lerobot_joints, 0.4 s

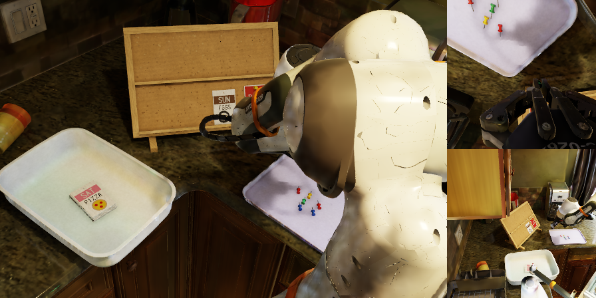R joints 2 -6 -4 -147 -7 165 6, 541 -13 115, 38 -2 -92, 5 100 0, 8. Camera -255 192 837, 73 -8 -68, -4 -100 8
{"j1.pos": 2.0, "j2.pos": -5.6, "j3.pos": -3.9, "j4.pos": -146.6, "j5.pos": -6.6, "j6.pos": 164.9, "j7.pos": 6.5, "grip.pos": 10}

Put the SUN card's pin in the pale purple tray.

{"j1.pos": -0.1, "j2.pos": -4.0, "j3.pos": -7.9, "j4.pos": -150.4, "j5.pos": -3.1, "j6.pos": 157.7, "j7.pos": 1.6, "grip.pos": 0}
